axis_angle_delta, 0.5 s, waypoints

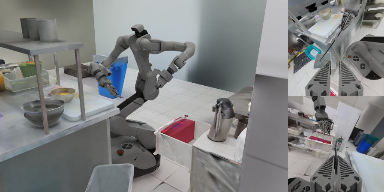R 180 273 45, -22 87 -43, 88 37 30, 9. L 13 458 49, 64 -20 -75, -57 -78 -27, 34. Base. Camera 840 1949 683, -45 -83 -34, -88 47 0

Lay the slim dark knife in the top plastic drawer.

right position: -3.2 4.1 -1.7; rotation: -0.49 -0.43 0.76 9.7; gripper: 0.0
left position: 1.8 -2.8 0.7; rotation: 0.17 -0.15 -0.97 7.4; gripper: 3.4
base: 0.0 0.0 0.0
